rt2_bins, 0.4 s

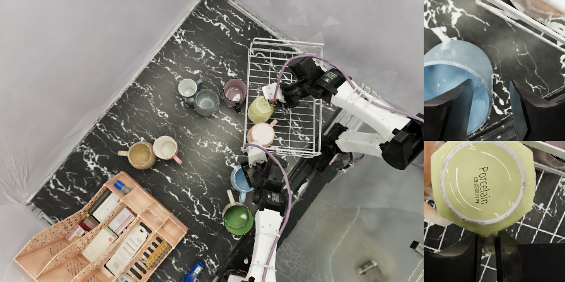R 268 -270 105, 40 54 -74, 81 -59 1, 14. L 172 -51 76, 40 -32 -86, -49 -86 9, 39. Camera 278 68 1057, 9 -10 -99, -78 -62 0

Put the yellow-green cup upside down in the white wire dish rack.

0 128 128 128 128 128 128 255 128 128 128 130 129 127 144
